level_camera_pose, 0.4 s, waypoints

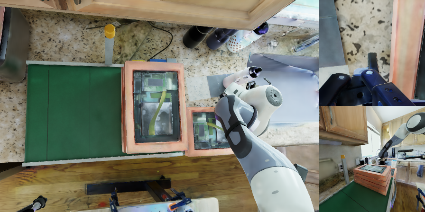R 510 896 122, 0 100 0, 4 0 -100, 53. Camera 934, 24 96 13, 97 -24 0
R628724280500600500504500400053

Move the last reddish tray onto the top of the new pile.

R627724280499600500504500400050
